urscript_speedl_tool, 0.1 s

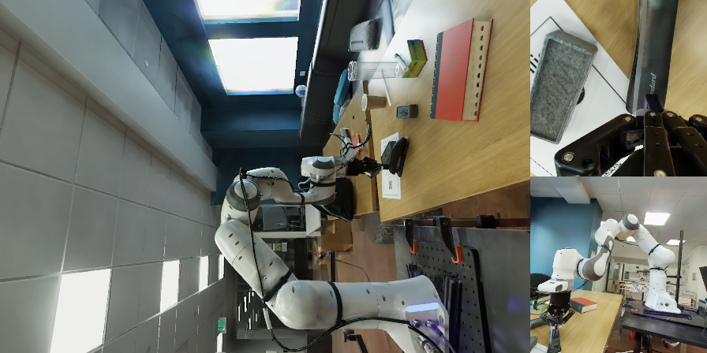R 1201 437 -346, 1 100 1, -64 0 76, 0. Camera 499, 97 -5 -25, 5 100 0

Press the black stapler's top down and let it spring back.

speedl(in_tool([0.007, 0.000, -0.006, 0.00, 0.00, 0.00]), a=5)
rq_move(255)
